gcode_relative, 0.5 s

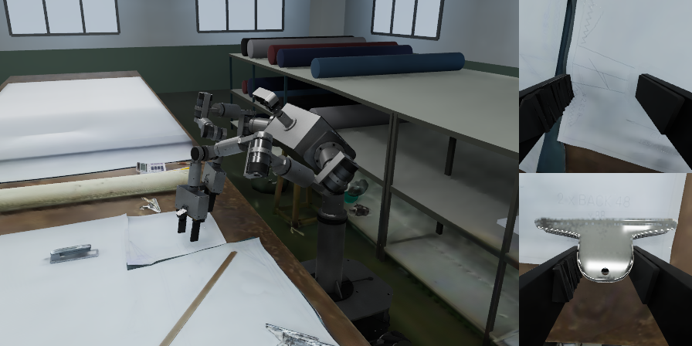R 638 22 74, 26 1 -97, -2 -100 -1, 48. L 766 195 58, 18 5 -98, 30 -95 1, 72. Base. Camera 1123 1641 825, -38 -86 -34, -91 40 0

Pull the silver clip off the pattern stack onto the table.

T1 G91 G1 X67.4 Y-178.3 Z-17.7 A-1.1 B1.5 C-0.3 S3.4
T2 G91 G1 X-0.2 Y0.3 Z0.0
